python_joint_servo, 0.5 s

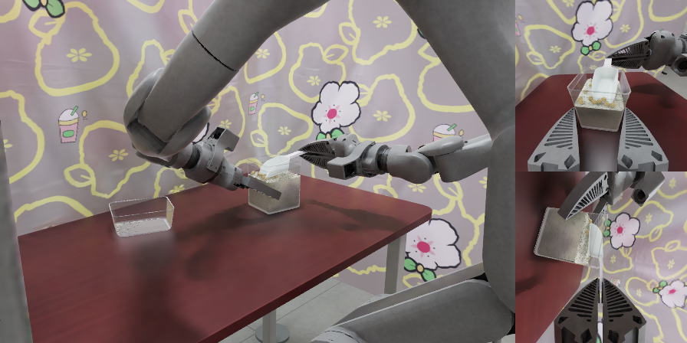R joints -101 -25 -4 -122 -80 -21 -15, 432 -295 139, 100 -3 -9, 9 18 98, 6. L joints 12 21 59 -64 -19 2 -56, 472 -172 53, -8 -86 -50, -100 9 0, 106. Camera -353 692 438, 67 -69 -27, -72 -70 0
right.servo_j([-1.764, -0.440, -0.075, -2.129, -1.399, -0.367, -0.255])
right.gripper.move(0.006)
left.servo_j([0.201, 0.364, 1.030, -1.120, -0.328, 0.033, -0.985])
left.gripper.move(0.106)

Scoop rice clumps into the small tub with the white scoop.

right.servo_j([-1.757, -0.435, -0.097, -2.131, -1.413, -0.371, -0.243])
right.gripper.move(0.000)
left.gripper.move(0.065)
